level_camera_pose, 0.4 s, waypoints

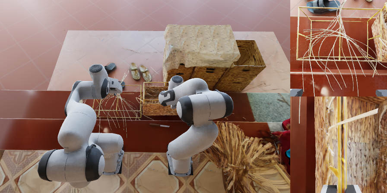R 202 1130 567, 1 100 -1, 0 1 100, 8. L -252 938 513, 2 100 1, 100 -2 0, 78. Camera 1385, -1 88 47, 100 1 0
R550783392501600499500501600008 L437735378502600501600498500078

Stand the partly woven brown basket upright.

R549793382500600500502500600000
